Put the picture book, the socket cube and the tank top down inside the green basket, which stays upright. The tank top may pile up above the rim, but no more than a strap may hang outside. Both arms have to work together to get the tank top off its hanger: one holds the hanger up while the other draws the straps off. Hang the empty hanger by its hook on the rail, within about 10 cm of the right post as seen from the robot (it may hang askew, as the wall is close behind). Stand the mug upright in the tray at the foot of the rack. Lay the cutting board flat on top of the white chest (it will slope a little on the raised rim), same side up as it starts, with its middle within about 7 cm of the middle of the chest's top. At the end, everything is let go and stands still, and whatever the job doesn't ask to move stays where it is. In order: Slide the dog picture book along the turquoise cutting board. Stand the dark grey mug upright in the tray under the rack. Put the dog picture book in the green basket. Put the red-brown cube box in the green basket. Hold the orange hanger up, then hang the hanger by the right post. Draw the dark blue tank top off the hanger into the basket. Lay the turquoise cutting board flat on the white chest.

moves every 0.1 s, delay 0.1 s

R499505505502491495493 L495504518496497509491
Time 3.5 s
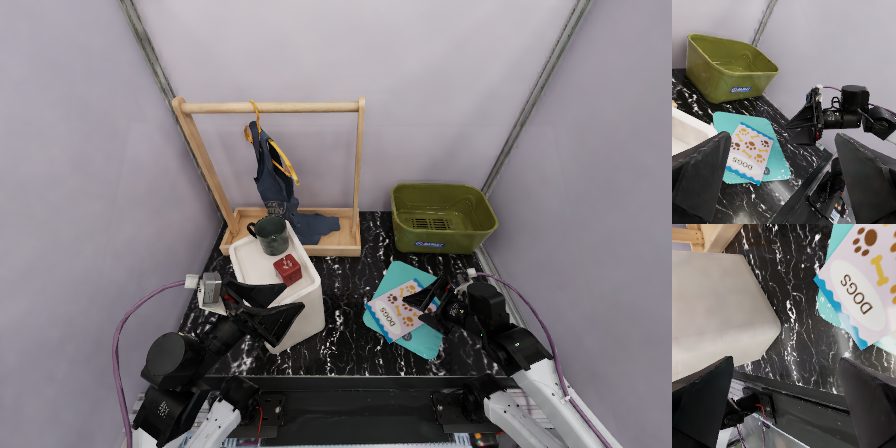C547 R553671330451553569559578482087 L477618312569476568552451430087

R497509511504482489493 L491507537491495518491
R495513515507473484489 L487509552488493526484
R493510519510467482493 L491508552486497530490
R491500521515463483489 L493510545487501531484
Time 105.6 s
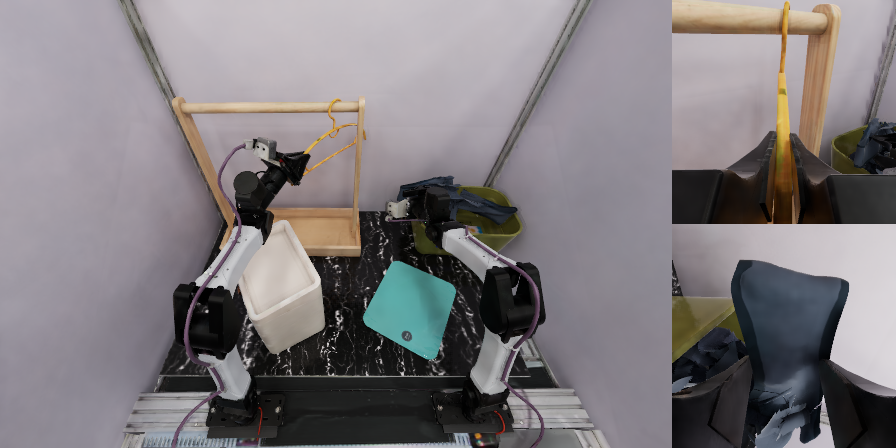C547 R572648428484527595500404527055 L478597409554458573579494439011

R507507518492513538490
R506514517490512539490
R506516516491511539490
R504516516492510540490
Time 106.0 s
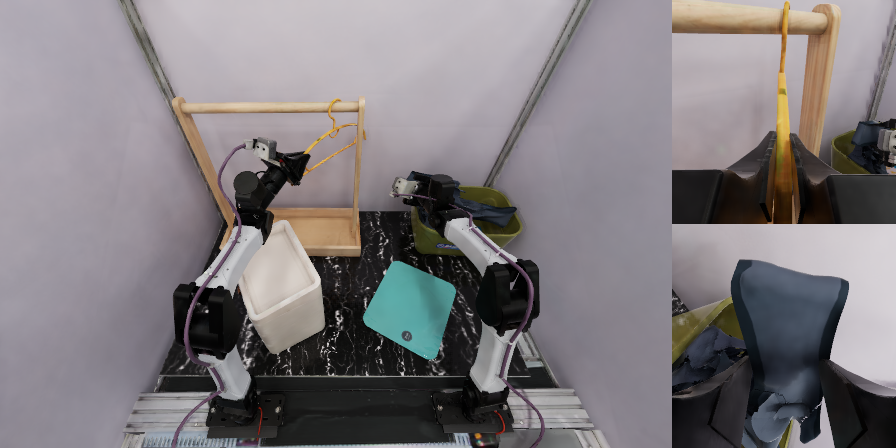C547 R579645433493525597537411526055 L478597409554458573579494439011

R505516516493509540490
R504515517493508541490
R503514516494506541490
R500515516495505542490
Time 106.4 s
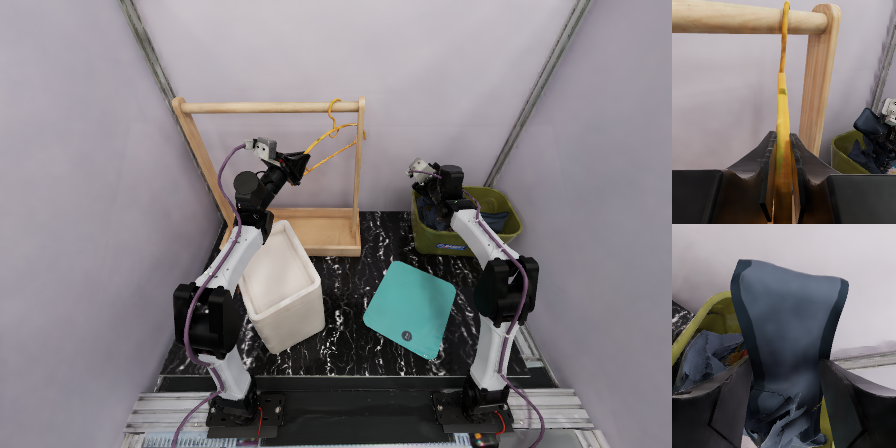C547 R589643437503526597569429516055 L478597409554458573579494439011

R499519513495505542490
R499522512496504542490
R499527510496504543490
R498532510496503544490
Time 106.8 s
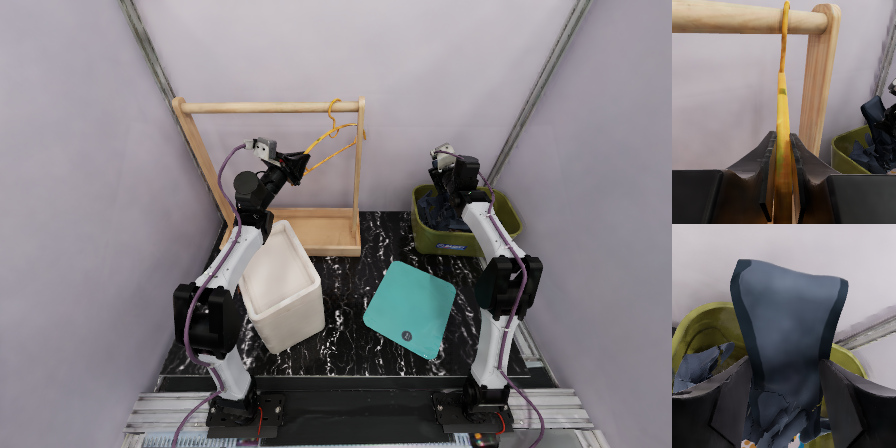C547 R602639438513524596589455499055 L478597409554458573579494439011

R497535509497503545490
R497537509497503545490
R493539508498502545490
R490540509499501546490
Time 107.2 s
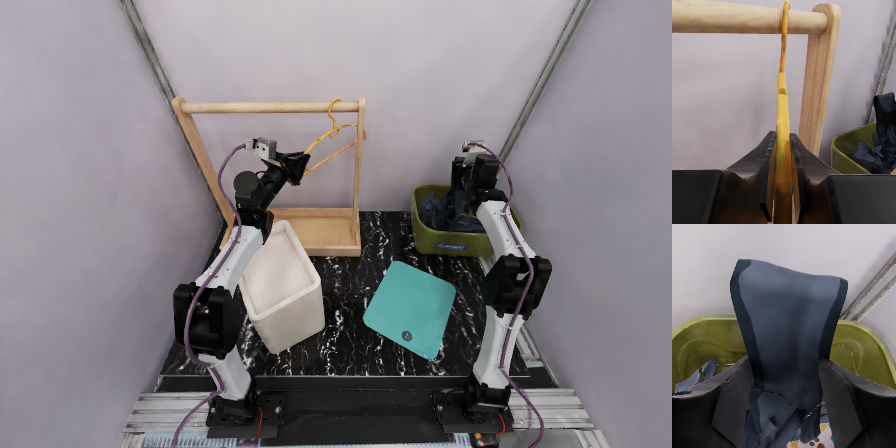C547 R617640438523523595597486480055 L478597409554458573579494439011

R487546507499500546490
R484550507499499546490
R480558505500497544490
R476563503500496544490
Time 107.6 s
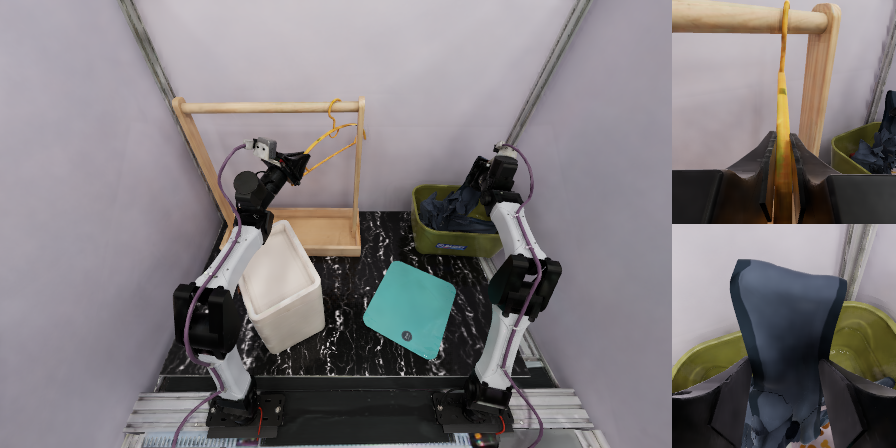C547 R629641436532522592591519464055 L478597409554458573579494439011

R472567500499495543490
R469570499498494543490
R468572499497493543490
R469574498497492543490
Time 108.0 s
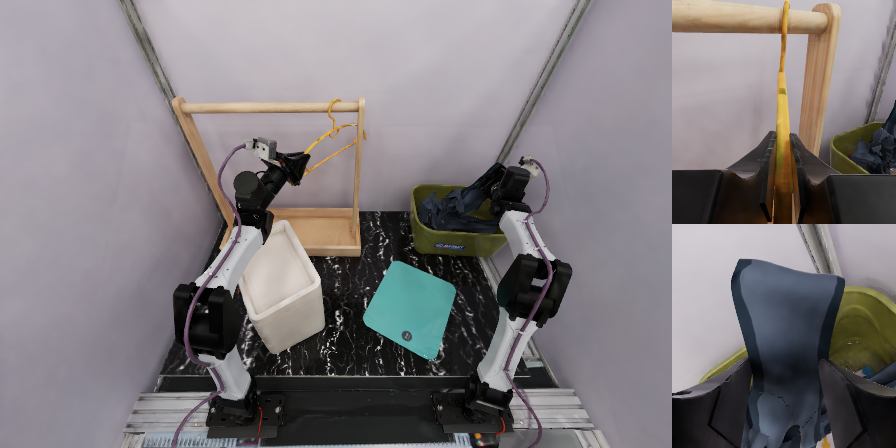C547 R638646433539520590575550457055 L478597409554458573579494439011

R462567502494488534490
R454560505492484525490
R447552508489481516490
R445549509489479512490
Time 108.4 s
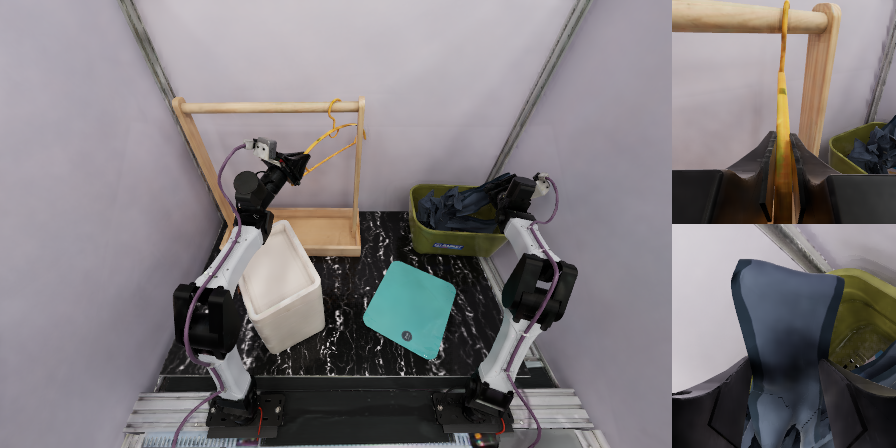C547 R643651431541522589560567456055 L478597409554458573579494439011

R446548509489479511490
R446548509488479510490
R447546508489479509490
R451543507488480507490
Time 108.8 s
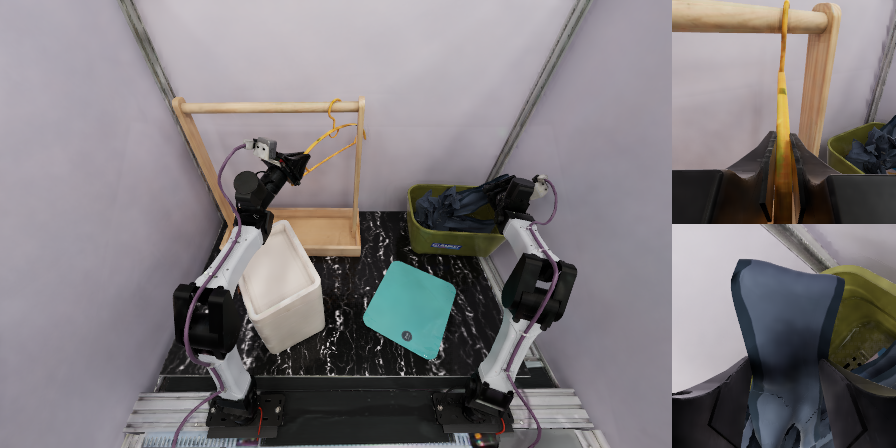C547 R640652432538522590559569458055 L478597409554458573579494439011

R459541505489482506490
R470539502489484505490
R478538499489487504490
R481538499488488504490
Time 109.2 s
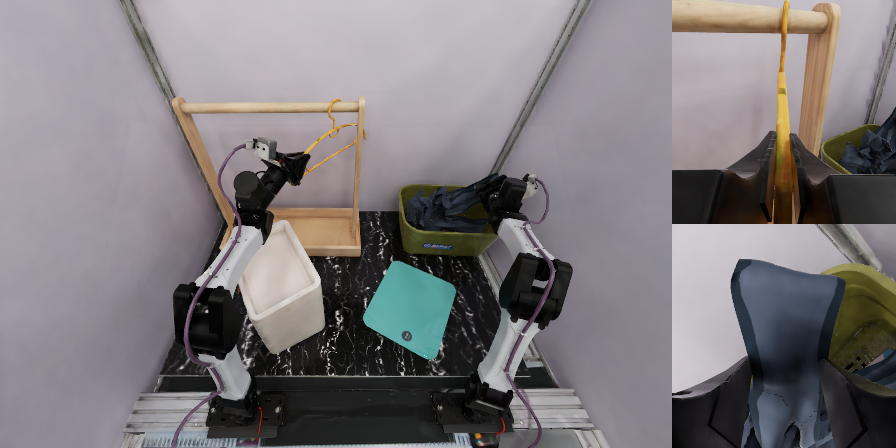C547 R634653433532523592560571462055 L478597409554458573579494439011

R482536498489489503490
R483536498489489503490
R483536498489489503490
R483536498489489503490
R480535500489489503490
R476535501489489503490
R473534502489489503490
R470534504489489503490
R467533505489489503490
R465533506489489503490
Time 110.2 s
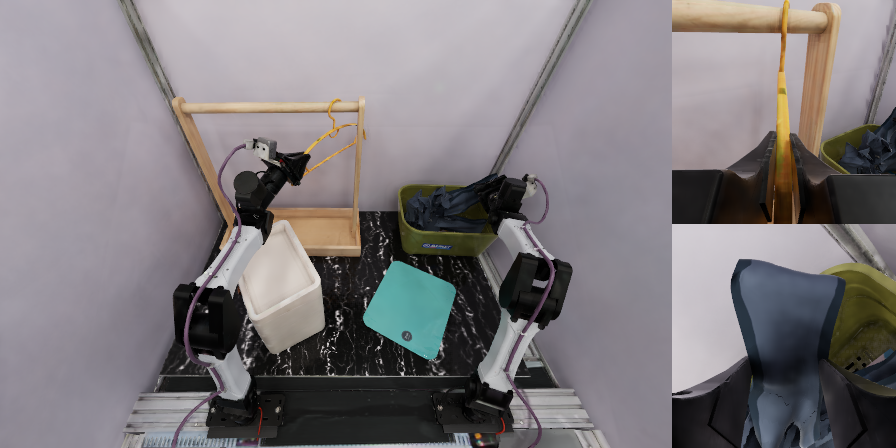C547 R633653433531523592560571462055 L478597409554458573579494439011

R464533506489489503490
R462533506489489503490
R460533506489488504490
R460533507489488504490
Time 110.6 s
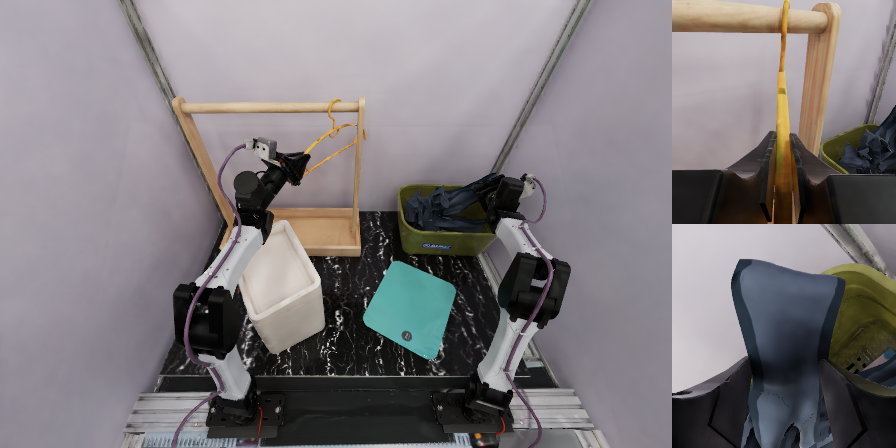C547 R632653434533523592559571461055 L478597409554458573579494439011

R461533506489487504490
R464533505489487504490
R466534504489487503490
R466534503489487503490
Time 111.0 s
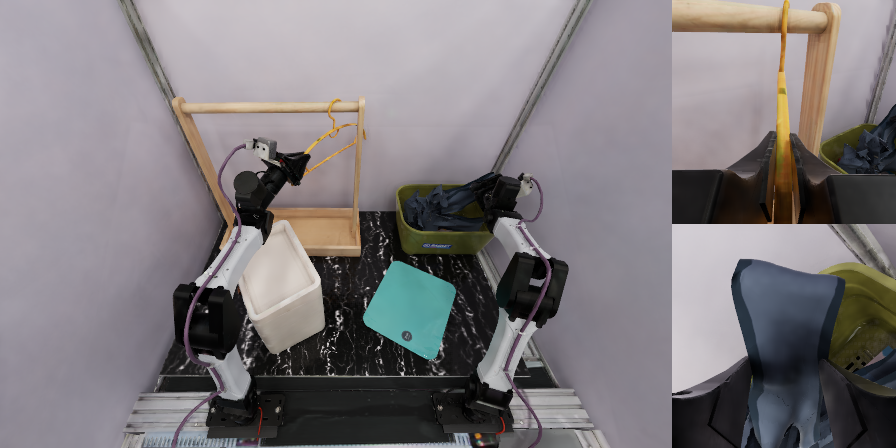C547 R631653435533522592559571461055 L478597409554458573579494439011

R466533503489487503490
R466533503489487503490
R466534503489487503490
R466533503489487503490
R477526501491489503490 L500499500500500500529
R487519499493492502490 L499499500500500500529
R497511497496494501490 L499499501500500500526
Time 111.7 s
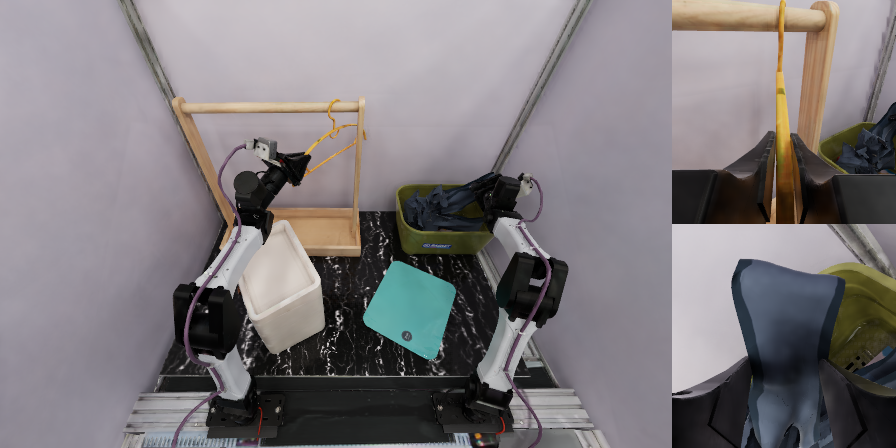C547 R631653435533522592559571461055 L479598408557460572577495436037

R507504494498496501490 L495495502501497498500
R506505495498496501531 L483494489502496498500
R504506495497496501531 L472495475502496498500
R502503496498496500527 L463493462502496498500
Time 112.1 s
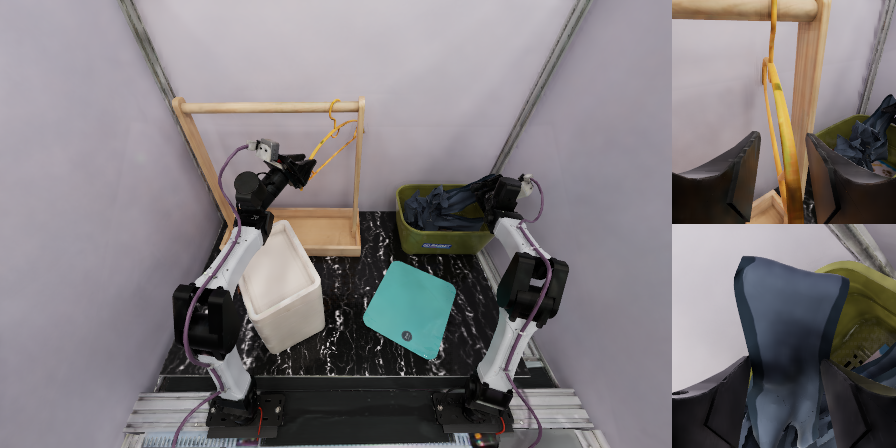C547 R631659433532529590558569457083 L479602406558463573576493436038

R505485500504497499500 L457484455505497497500
R503465492509498497500 L455480455506497497500
R501454482511499497500 L457486457504497498500
R497448473510499496500 L451494465500492500500
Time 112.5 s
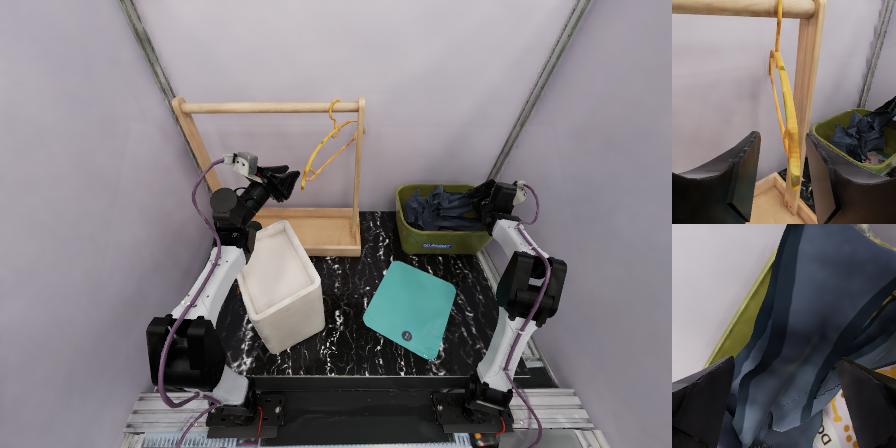C547 R629667430529538588557567453085 L466599391555461574579494439038

R495433469513499495500 L445499470497488502500
R482422476511493489493 L438503475493484503500
R468425482506488483493 L434508478490481503500
R453437490499483479486 L432514481488479504500
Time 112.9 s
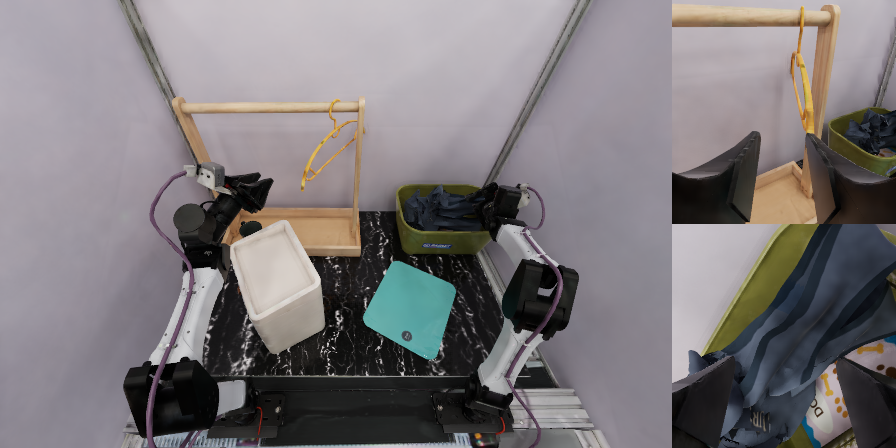C547 R625657422527536589563564455079 L449595379545463581587496450038

R443448494495480476491 L431520483486478504500
R439454497494480475485 L430522484485478504500
R441458497495481474490 L429523484485478504500
R442467499496483475484 L429521483485479504500
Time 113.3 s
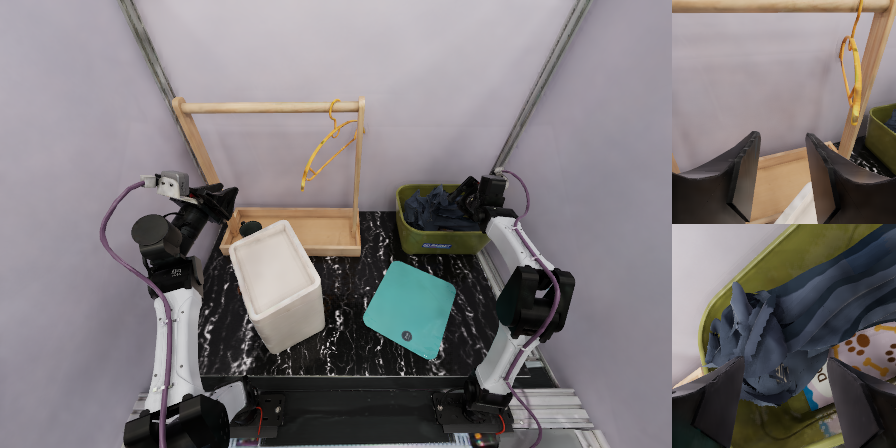C547 R602653421513544589583544466062 L428598370526474593596496472038

R442474502496484475490 L430516481487479505500
R442484506496485476484 L431508478488480506500
R443492509495486477490 L433502475490480507500
R453500509496489480488 L454498482493486506500
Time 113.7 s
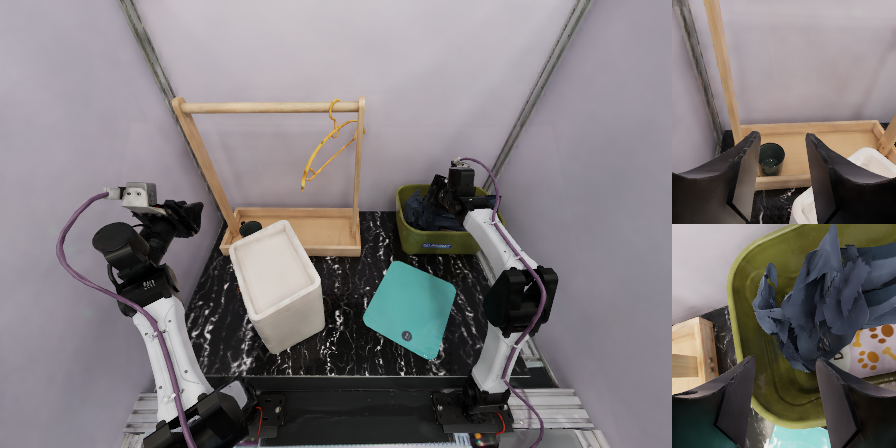C547 R578653421504550586596521483044 L406603363505487599600496495038

R463502509498491483494 L474499491496493504500
R478505509501495487493 L490500500498498503500
R487505511503498491500 L493497502
R490505513505500494495 L493495502
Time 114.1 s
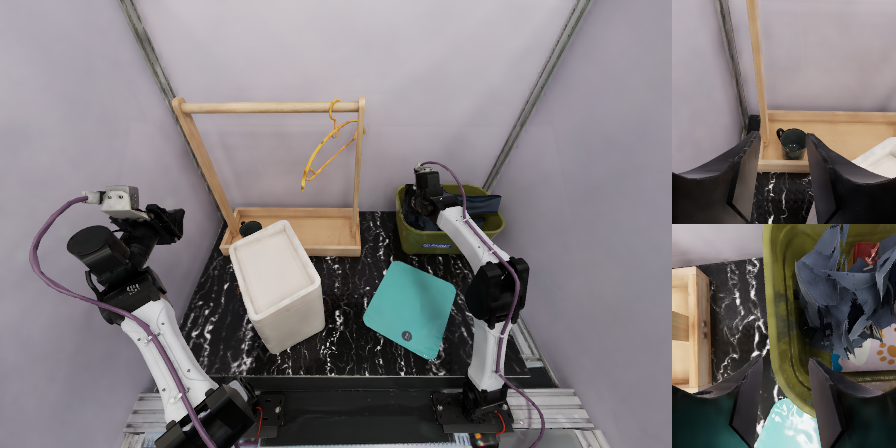C547 R564663420502559581600505494037 L401604360500491600600498500038

R489509514505500496500 L493494502
R493503514507501497500 L493494502
R498493514508501499500 L493495502
R503482515510502500500 L495498501
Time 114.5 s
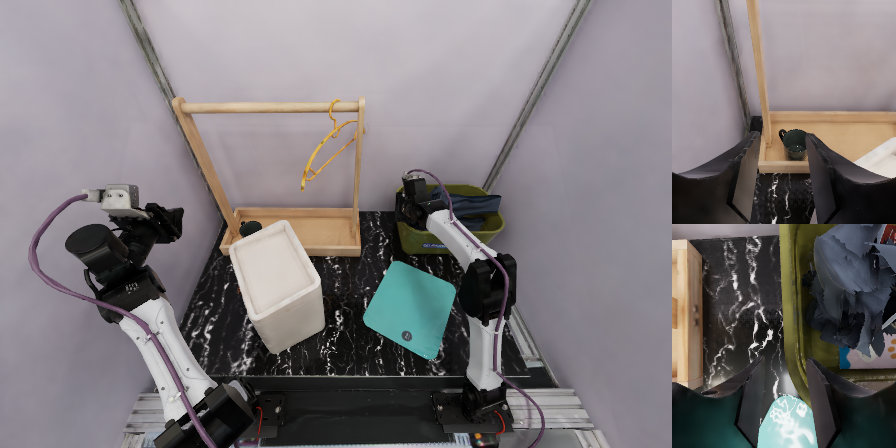C547 R560673419503563578600500497034 L400603360500491600600500500038

R506473516512503501500 L496499501
R506473516512503502500 L498499500
R505474515511503502500
R505476513510503502500
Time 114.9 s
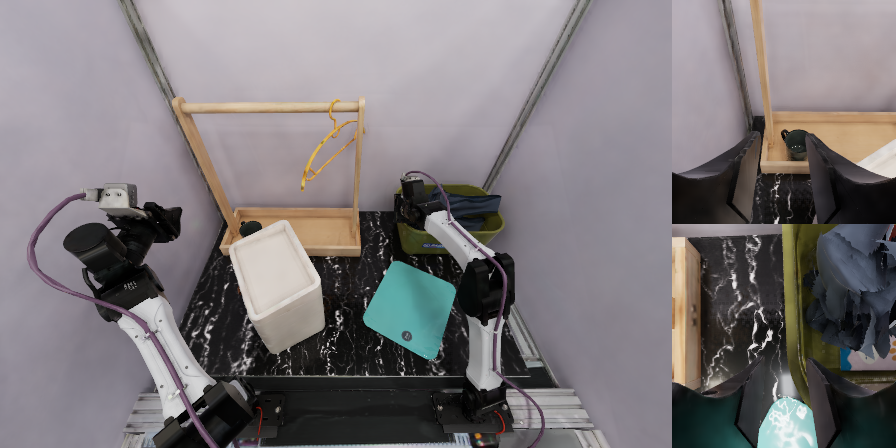C547 R560671421503561579600499497034 L400603360499491600600500501038

R505479510508502502500
R504482508506502502500
R502485504505501501500
R502488502503501501500
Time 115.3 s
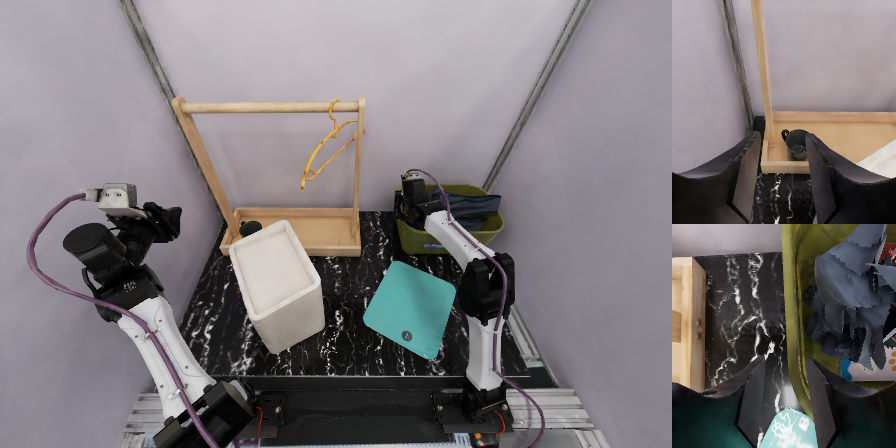C547 R560669423503557582600500496034 L399603360499491600600500501038

R502490501
R502491500
R501492499
R500495499
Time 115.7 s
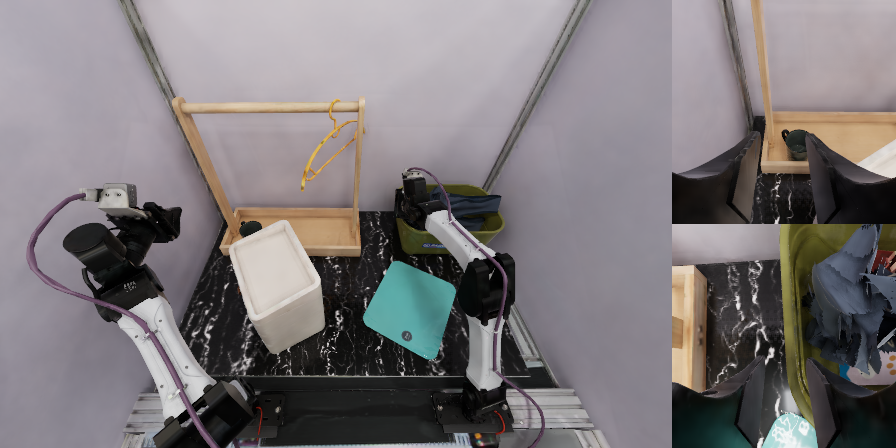C547 R561667424504555584600501495034 L399603360499491600600500501038

R500498498
R500498497
R500499497
R500500497
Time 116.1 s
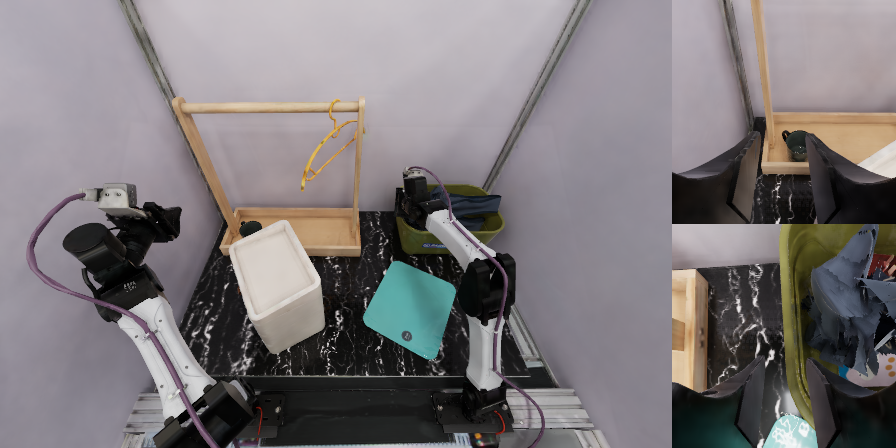C547 R561666424504554584600501495034 L399603360499490600600501501038

R500502498
R499503498
R500504499
R499503499
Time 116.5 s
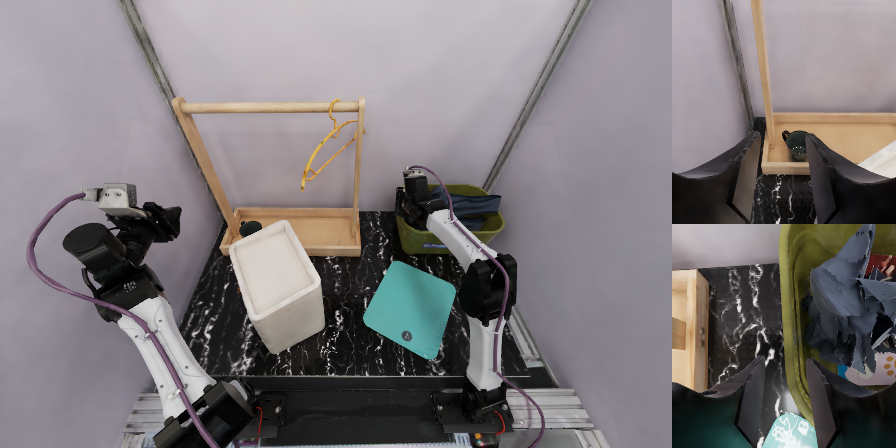C547 R561666423504555584600501495034 L399603360499490600600501501038

R499503500
R499502500
R499509505500498500500
R499517509500497500500
R500523512500496500500
R499530516500495500500
R498536515499495500500
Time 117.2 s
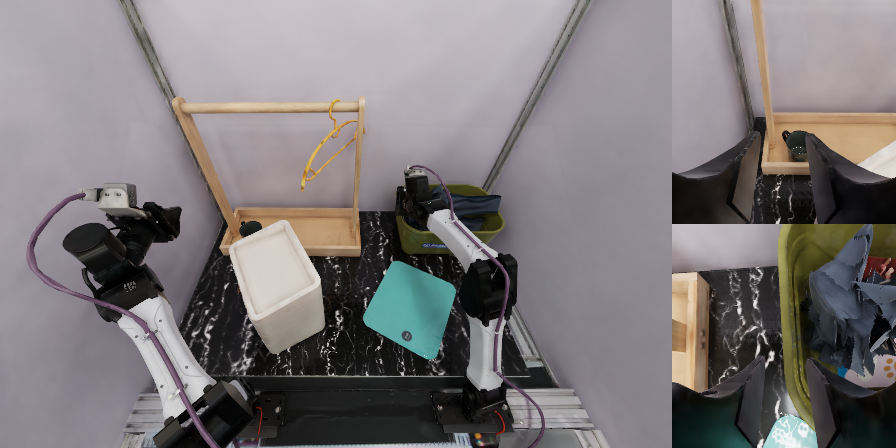C547 R562665425503553585600502495034 L399603360499490600600501501038

R497541514497495499500
R496544511496496499500
R496542510496496499500
R496536508497496499500
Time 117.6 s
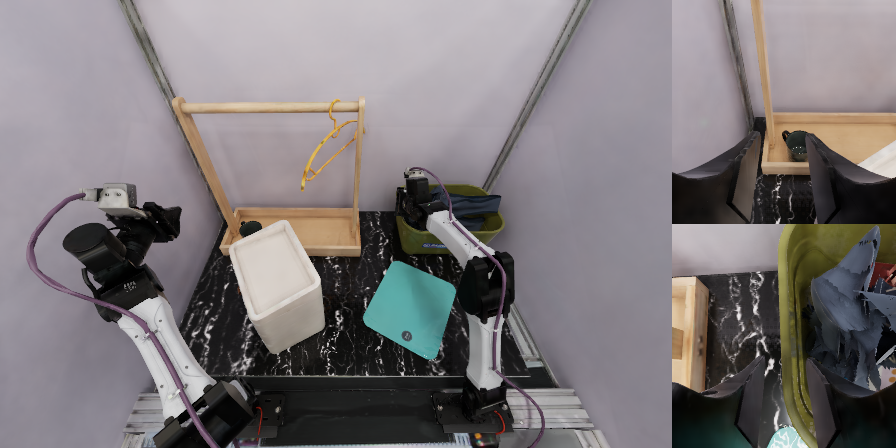C547 R562669427501552585600503497034 L399603360499490600600501501038

R497531506497497499500
R497528505497497498465
R498528504497497498465
R498528504496497498478
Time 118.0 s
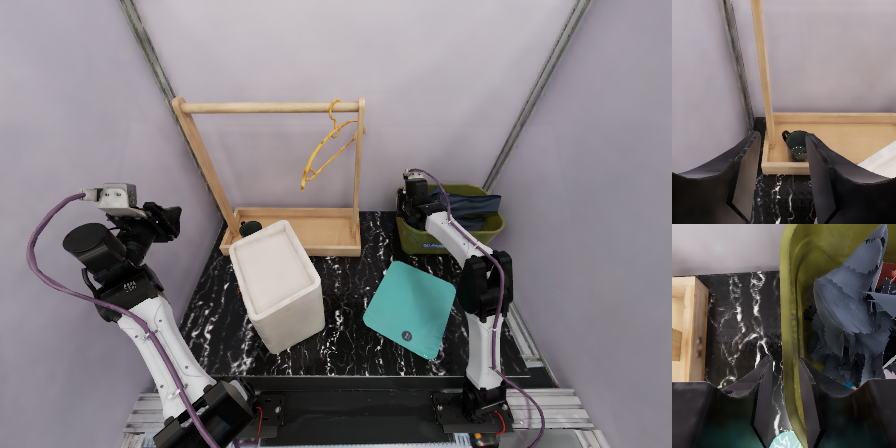C547 R561670428501552585600503497000 L399603360499490600600501501038

R498529504496497499500
R498526503496498499500
R499521500496498499500
R497517497495499499500
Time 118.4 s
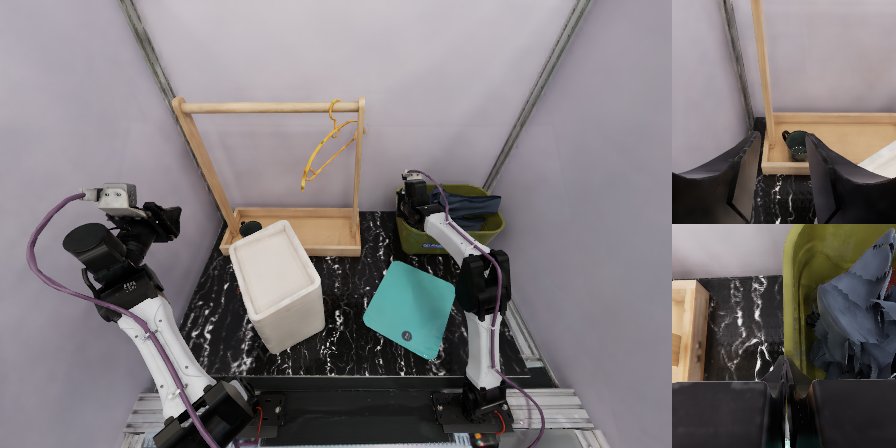C547 R561671430500550587600503499000 L399603360499490600600501501038

R495512496494499499500
R491511497493500499500
R487511499493500499500
R485511499493500499500
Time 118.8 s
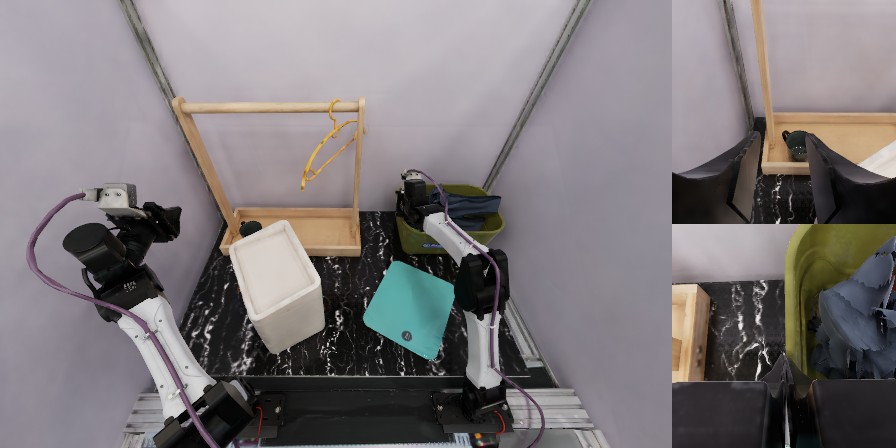C547 R560671432500549587600502499000 L399603360499490600600501501038

R482511497493500499500
R479511496493500499500
R478510496494500499500
R482495498
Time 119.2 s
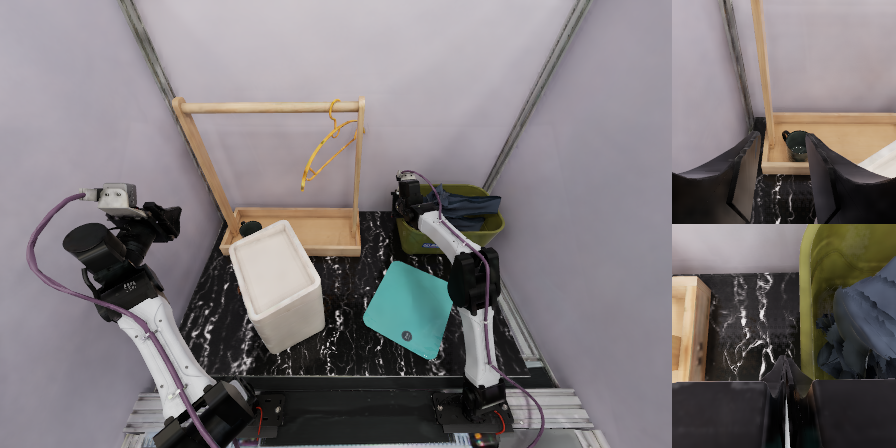C547 R555679433498556583600501502000 L399603360499490600600501501038

R492482499502503501500
R497472502505504502500
R500470503506504502500
R501473503506504502500
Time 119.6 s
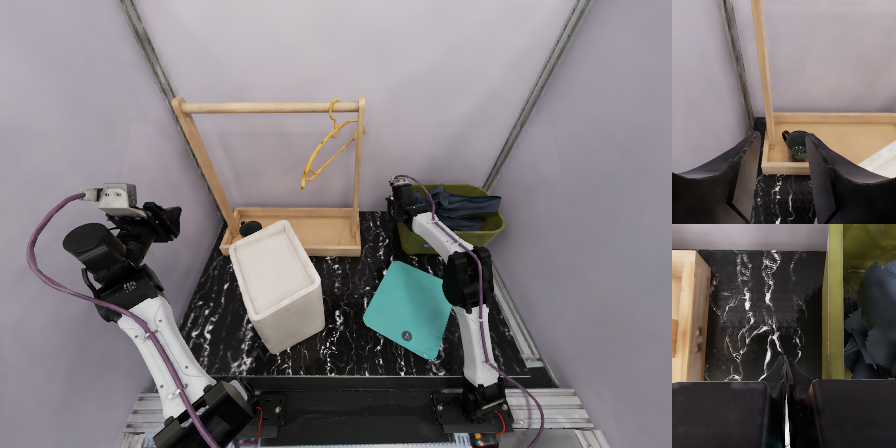C547 R554682432498559581600499503000 L399603360499490600600501501038

R502474503506504502500
R504476503506504502500
R506478503506504502500
R506479503506503502500
R505478503506503502500
R504474504507503502500
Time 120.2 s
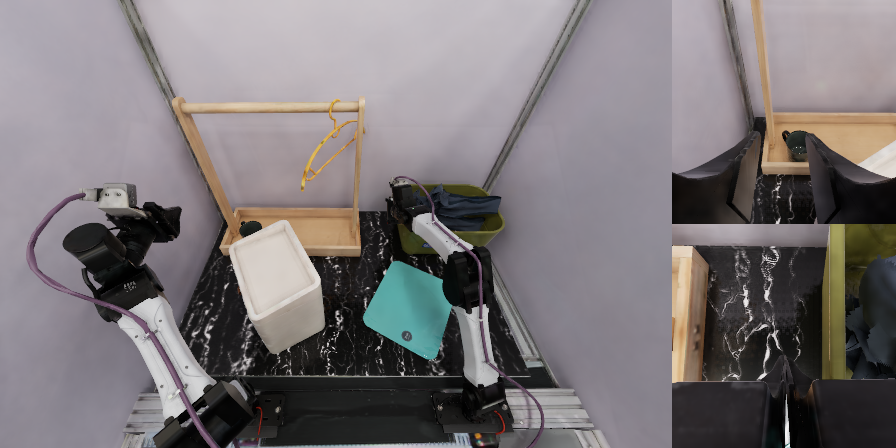C547 R555684431499560580600499502000 L399603360499490600600501501038

R502471505508503502500
R501471505508503502500
R502471504507503502500
R502471504507503502500
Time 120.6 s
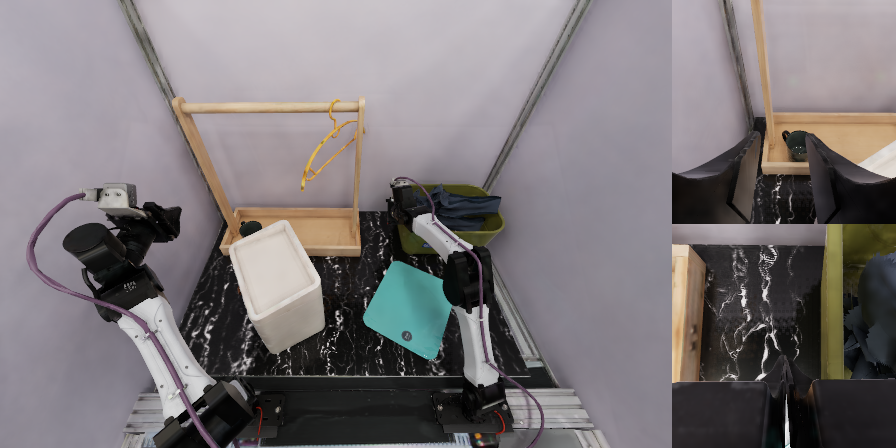C547 R555684431499560580600499502000 L399603360499490600600501501038

R502472504507503502500
R502472503507503502500
R501474503506502502500
R501478502505502502500
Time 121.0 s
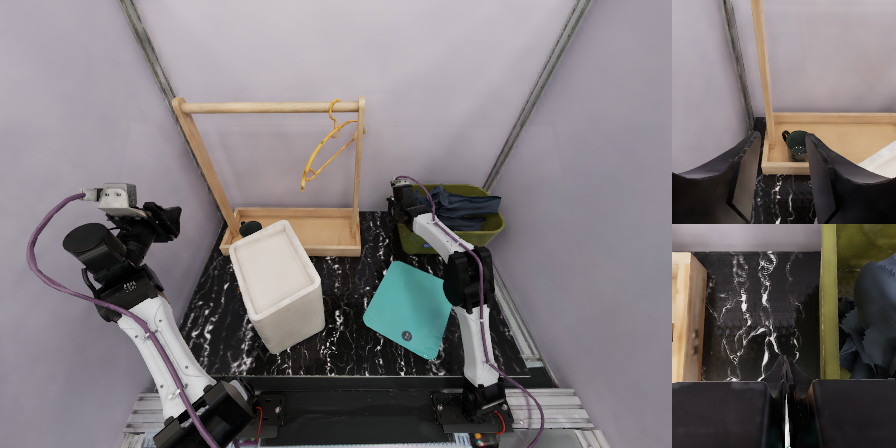C547 R555680432500557582600500500000 L399603360499490600600501501038

R500488501503501501500
R500497501
R499502501
R499504500
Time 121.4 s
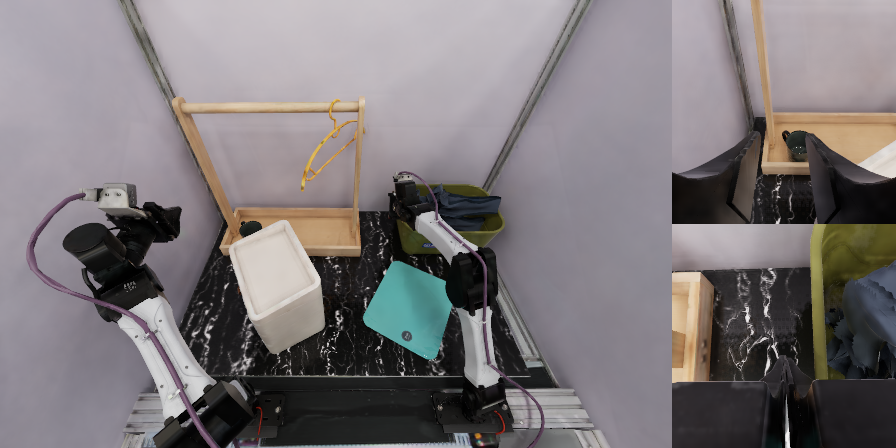C547 R556676432500554584600501499000 L399603360499490600600501501038

R499503500
R499503500
R499503500
R499504500
R499504500
R499504500
R499505500
R499505500
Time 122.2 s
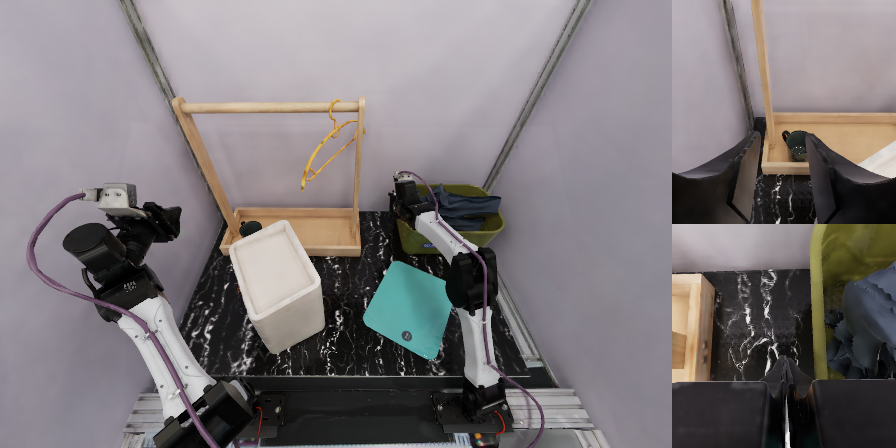C547 R555676432500553585600501499000 L399603360499490600600501501038

R500506499
R500506499
R500506499
R500491497495498498517
R501476494492497496517
R508476487491495495523
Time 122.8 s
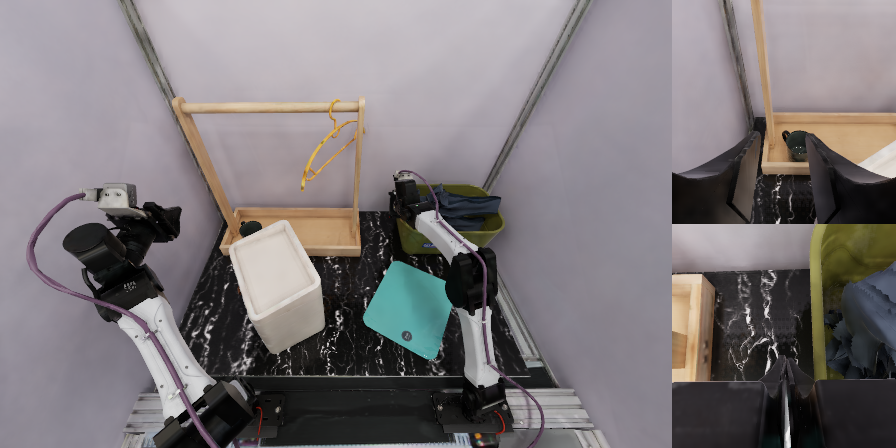C547 R555672433500554584600501499015 L399603360499490600600501501038

R516489477489494493510
R520516472486493491511
R521522474487494492505
R514521482492495495500
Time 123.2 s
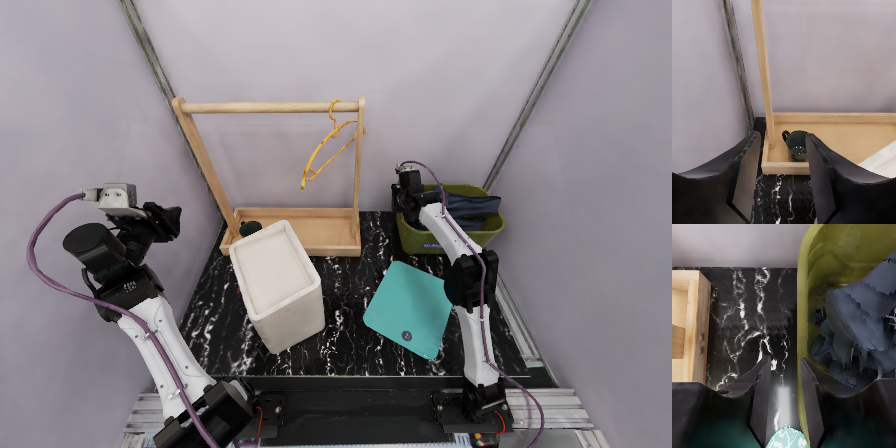C547 R560672430501561579600495502028 L399603360499490600600501501038

R507515490497495497500
R502508495500496499500
R500503500503496500500
R500499502504497501500
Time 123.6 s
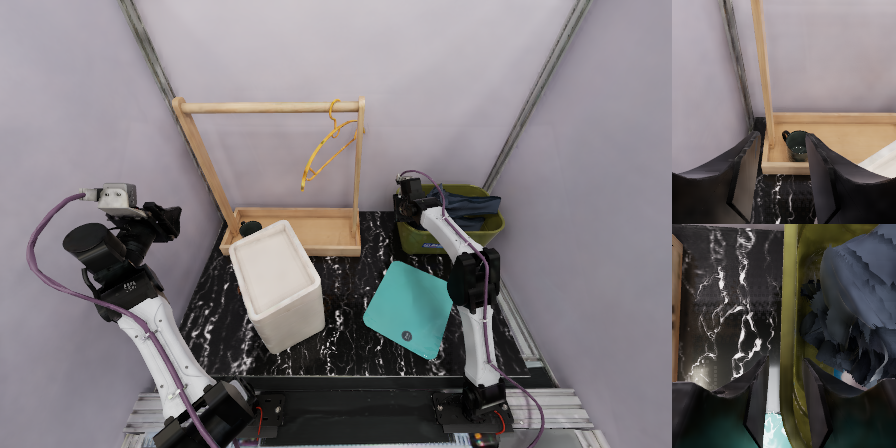C547 R562680427502566575600492504028 L399603360499490600600501501038

R501498503504497501500
R501497502504497501500
R501494502504497501500
R500497501503497500500
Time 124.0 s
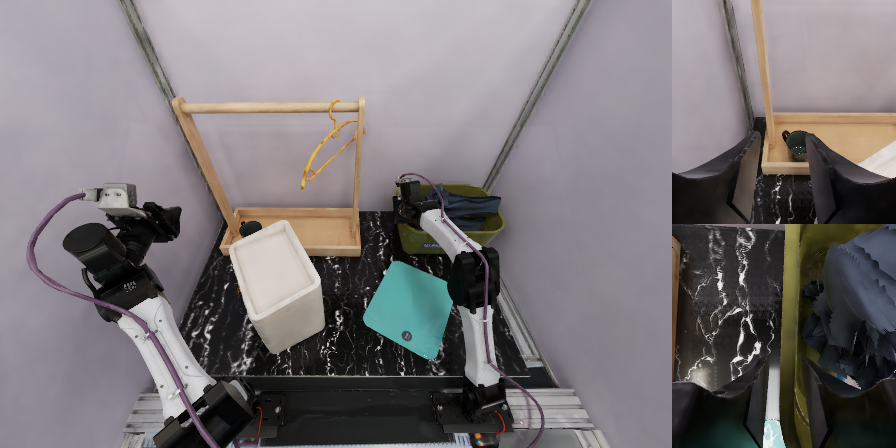C547 R562682428501565576600493504028 L399603360499490600600501501038

R500496501503498500500
R501499501503498500500
R501501500
hold
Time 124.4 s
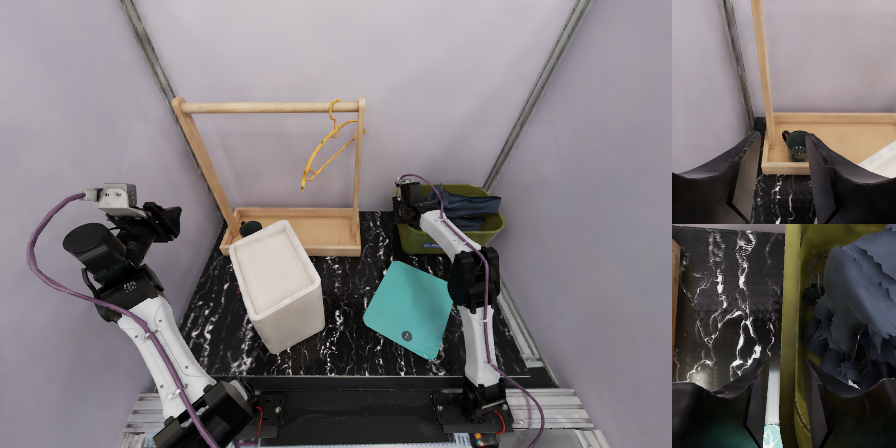C547 R562684429501565576600493505028 L399603360499490600600501501038

R501496499
R501495499502498500472
R502496499501498500472
R501495498501498500482
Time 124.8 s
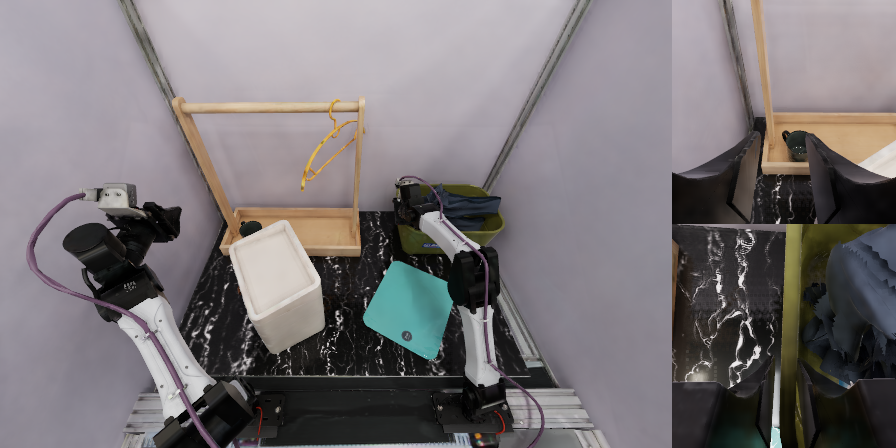C547 R563684429503564577599490505008 L399603360499490600600501501038

R497495499501498503492
R497495500501499504492
R497495501501499504492
R497495501501499504492
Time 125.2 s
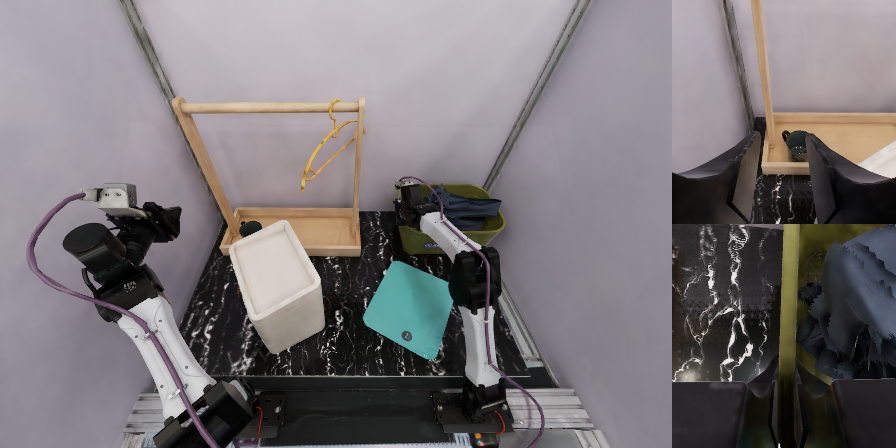C547 R564684428503564577599489506008 L399603360499490600600501501038

R496495501501499504492
R496496501501500504492
R495497501501500503492
R495498501
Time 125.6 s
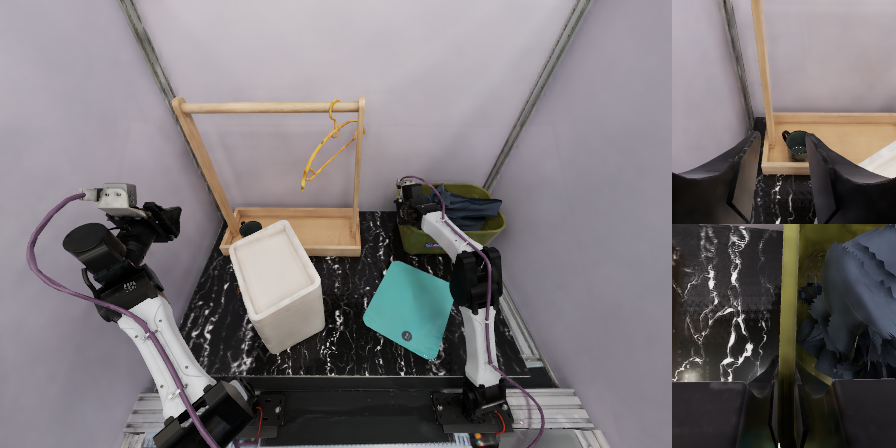C547 R564683428502564577599490506008 L399603360499490600600501501038

R495498501
R495498501
R496498501
R496498501
R496499501
R496498501
R496499501
R497499501
R498498501
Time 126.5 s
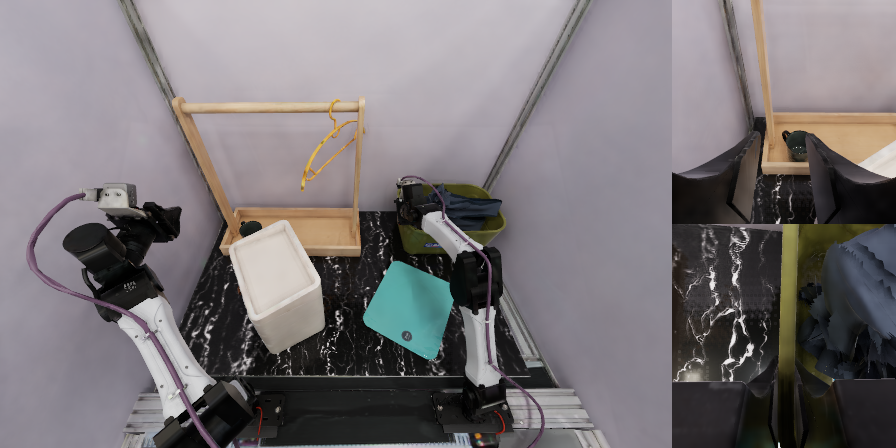C547 R564683428501564577599491505008 L399603360499490600600501501038

R499499501
R499499501
R499499501
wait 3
R496495502
R493490503
R488490504
R484492506501501500491
R481497507500502498491
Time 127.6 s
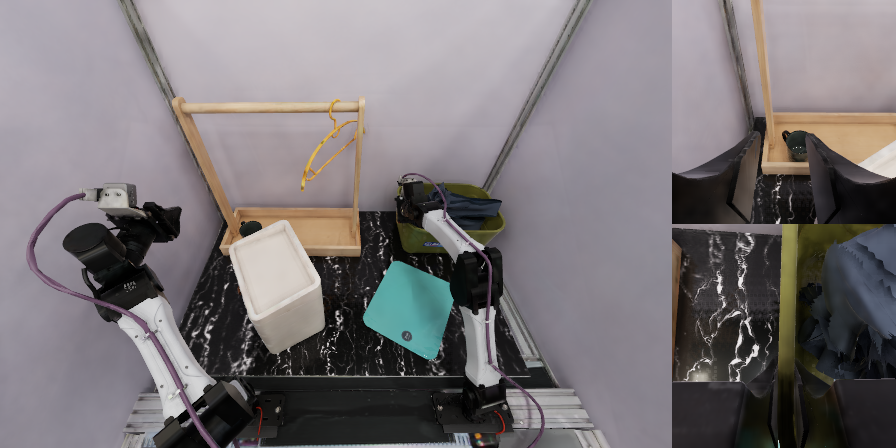C547 R563680428499564577600495505008 L399603360499490600600501501038

R478502509501503496492
R478506510500503495492
R480508508500503494492
R485507507500503495491
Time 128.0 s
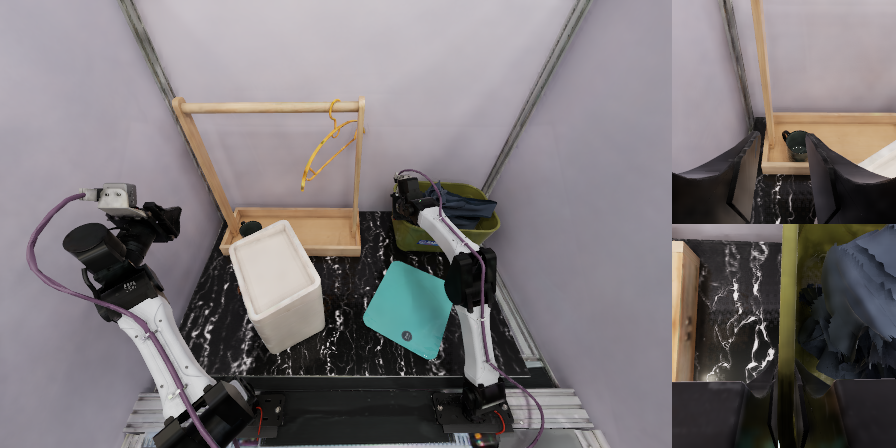C547 R557678430499564577600497503009 L399603360499490600600501501038

R491508504500503494491
R497508503500503494491
R502510504500503494491
R505513504500503494491
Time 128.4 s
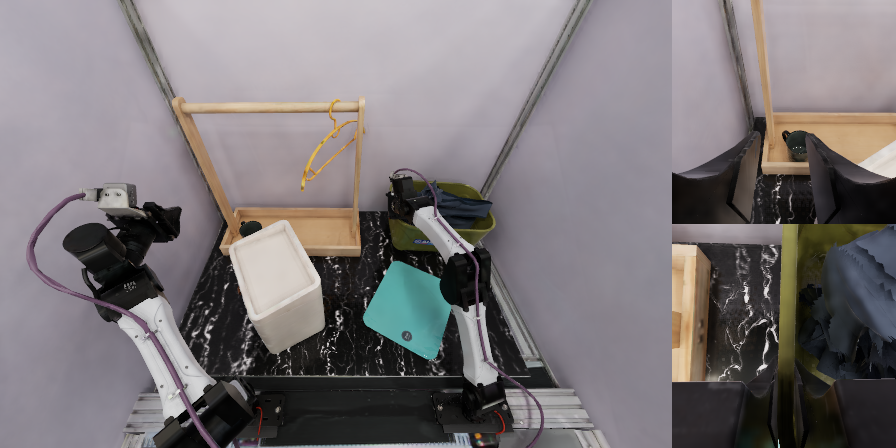C547 R554678430499563577600497503009 L399603360499490600600501501038

R505514504500503494491
R507516504500503494491
R509518504500503494491
R510518504500503494491
R511515503500502494491
R511512503499502494491
